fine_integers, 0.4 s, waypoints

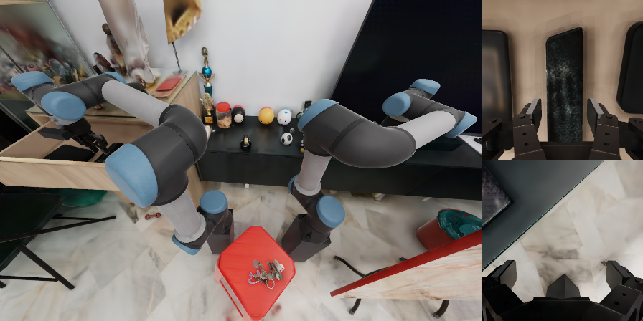R 333 -531 755, 2 -1 -100, -66 -75 -1, 85. L 117 750 803, 5 -1 -100, 10 99 0, 45. Camera -328 115 1277, 68 4 -73, 8 -100 1
33255,-53063,75532,29371,-11061,391,8496,11664,74955,80349,1606,30875,-45,4452

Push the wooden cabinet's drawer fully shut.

33262,-53068,75534,29367,-11054,385,8495,11661,74948,82316,1603,30868,-145,180
